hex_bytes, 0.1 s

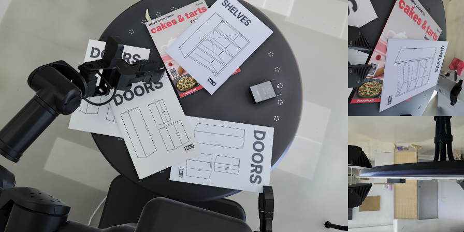R 276 1048 -18, 7 4 100, 0 -100 4, 28. L -49 1025 353, 71 63 32, 61 -32 -72, 27. Camera 1048, 0 98 19, 100 0 0

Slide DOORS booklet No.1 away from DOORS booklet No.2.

7FB8007FD800800800BE17DA8337EF7F67FE7FBBC5
